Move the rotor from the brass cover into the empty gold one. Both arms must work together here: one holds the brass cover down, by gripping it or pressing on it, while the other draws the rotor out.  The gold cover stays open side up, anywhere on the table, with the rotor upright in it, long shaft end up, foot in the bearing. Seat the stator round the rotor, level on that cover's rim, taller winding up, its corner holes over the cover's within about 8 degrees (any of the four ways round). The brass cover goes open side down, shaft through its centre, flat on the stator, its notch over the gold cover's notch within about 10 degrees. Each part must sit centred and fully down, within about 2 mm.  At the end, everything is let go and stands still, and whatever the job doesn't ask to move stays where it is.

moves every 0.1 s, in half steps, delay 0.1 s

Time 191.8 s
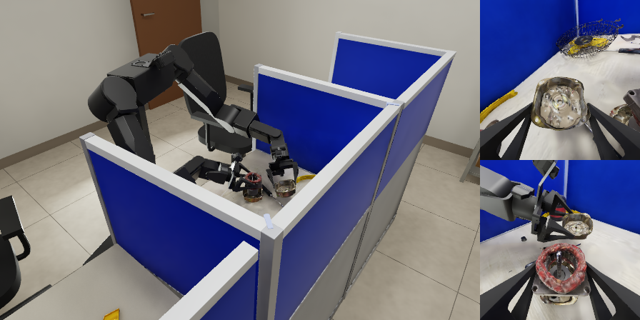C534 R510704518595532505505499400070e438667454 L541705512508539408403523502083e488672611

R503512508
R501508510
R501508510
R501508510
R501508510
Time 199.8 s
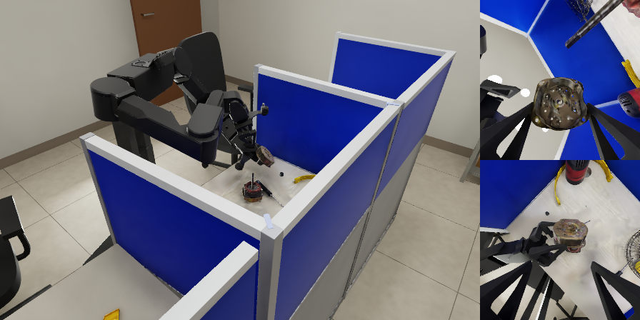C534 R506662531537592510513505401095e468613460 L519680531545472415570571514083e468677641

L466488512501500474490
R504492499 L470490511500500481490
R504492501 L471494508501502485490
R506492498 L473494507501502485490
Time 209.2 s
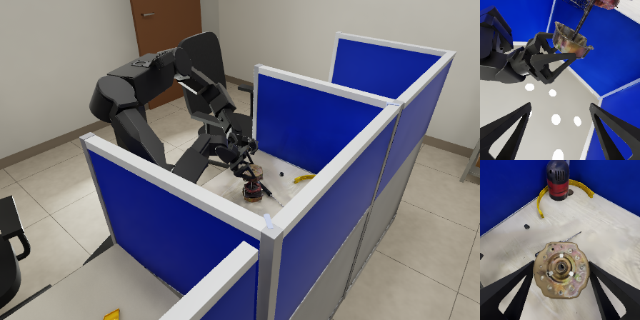C534 R509693519571570504505501400084e451651453 L503681550533461414590541515093e469664657

R501512497
R503514497
R503516497
R502516495
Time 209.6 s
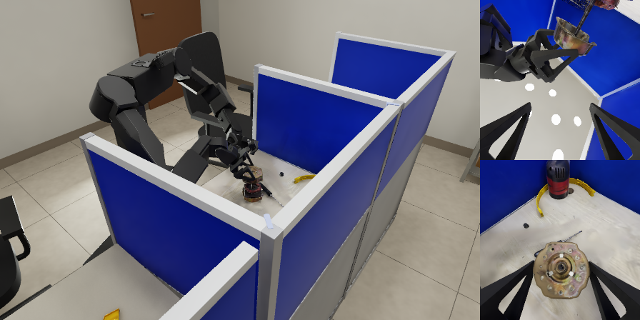C534 R509695519572570504505501400084e450652453 L503681550533461414590542515093e469664657

R501514497e487518500
R501514497e487520500
R504514499
R503514497
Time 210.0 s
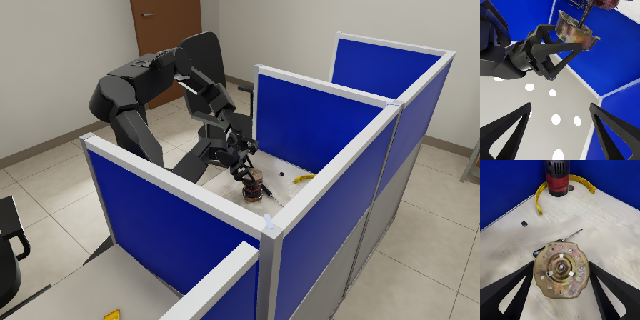C534 R509698519571570504505501400084e448655453 L503681550533461414590542515093e469664657

R504512499
R504514499
R504514499
R503512497
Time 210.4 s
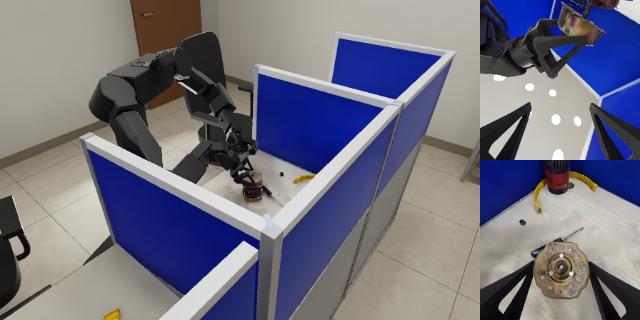C534 R509701519571570504505501400084e447657453 L503681550533461414590542515093e469664657

R504512499
R502512499
R501516497
R502514499
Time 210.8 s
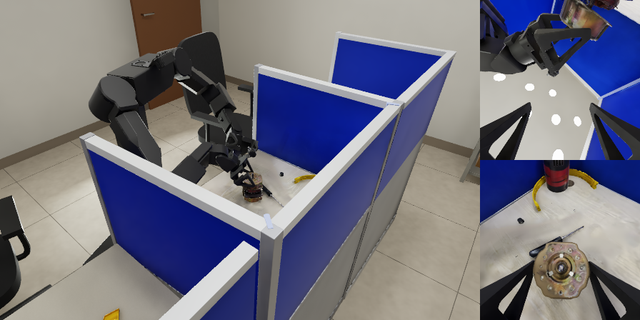C534 R509703519571570504505501400084e446659454 L503681550533461414590542515093e469664657

R501516497
R503516497
R503516497
R501514497
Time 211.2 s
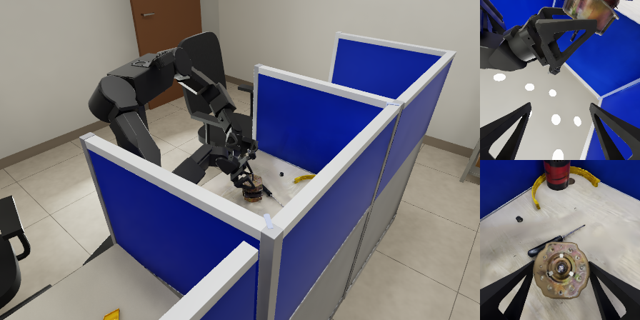C534 R509706519571570504505501400084e445660454 L503681550533461414590542515093e469664657

R501512497
R501512497
R501512497
R501512497
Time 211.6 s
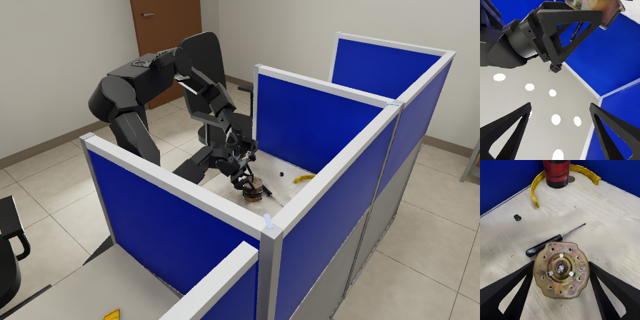C534 R509708519572570504505501400084e444661454 L503681550533461414590542515093e469664657

R501508497
R501504497
hold
hold
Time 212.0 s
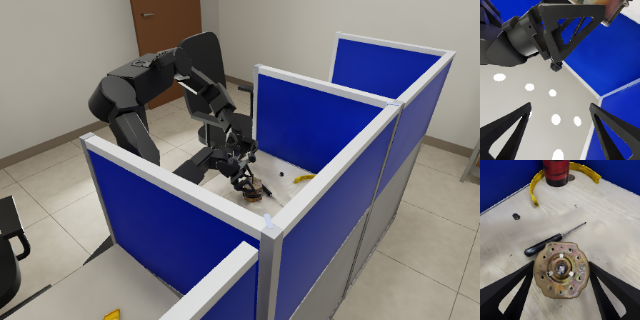C534 R509709519572570504505500400084e444662454 L503681550533461414590542515093e469664657

R502504499
R502506499
R500508500
R500508500
R500506500
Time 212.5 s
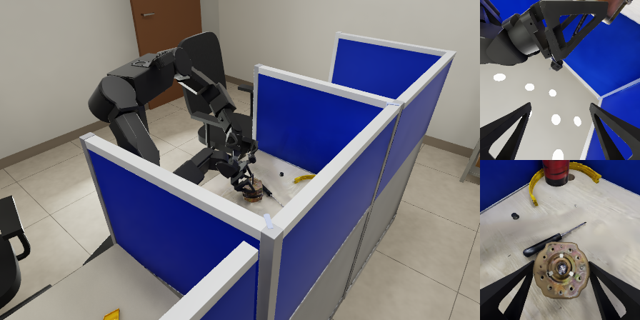C534 R509710519572570504505500400084e444662454 L503681550533461414590542515093e469664657

R499504498
R499504498
R499504498
R500504500
R499504498
R499504498
R500500500
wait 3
R501498502500500500515
R501500502500500500515
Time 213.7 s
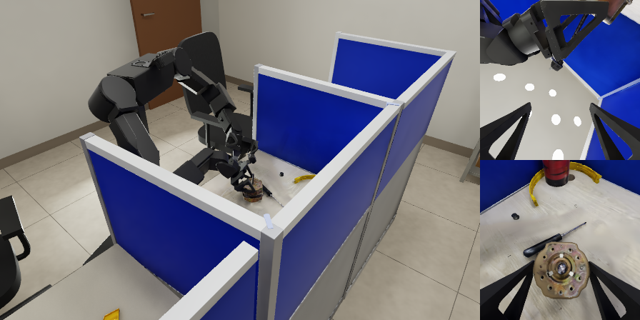C534 R509710519572569504505501400084e443662454 L503681550533461414590542515093e469664657

R501498502500500500514
R500496506
R500494506
R499494504
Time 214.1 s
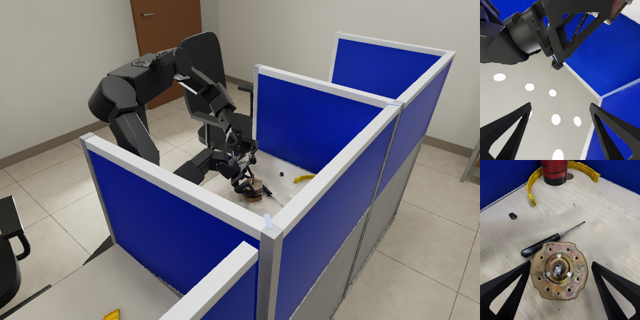C534 R510710518572570503504500400097e443662454 L503681550533461414590542515093e469664657

R499494504
R492490503
R486482503
R472460505
R459444504
R463420509500494494500
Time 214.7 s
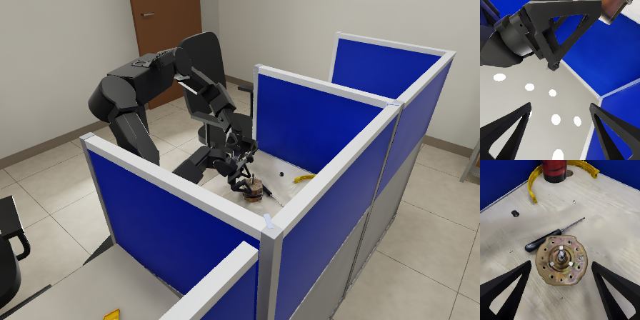C534 R505708518570572502503501400097e444661454 L503681550533461414590542515093e469664657

R469412515499494492500
R479430518500494494500
R488452519501494496500e516484503
R496474512e506498504
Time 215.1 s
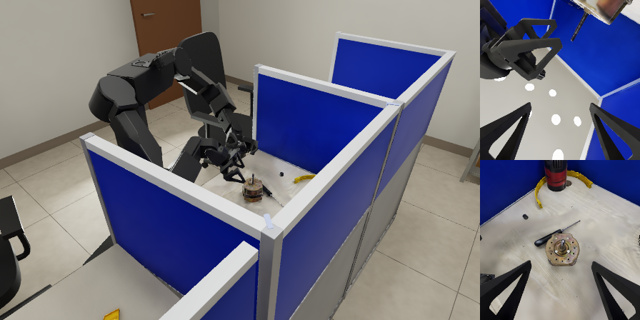C534 R499695519571571502503500400097e448655452 L503681550533461414590542515093e469664657

R498490511
R499494509
R499494509
R499494509
R499494509
R498496507
